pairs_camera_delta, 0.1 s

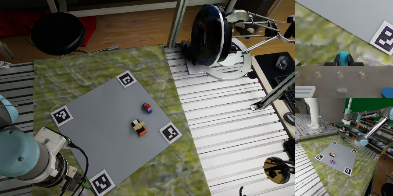R -271 256 690, -8 46 88, 91 39 -13, 14. Camera 812, 7 -46 -88

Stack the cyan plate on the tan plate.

position x=+39 y=-13 z=+0 rotation rx=-0.3 ry=+2.1 rz=+4.0 grip=-14
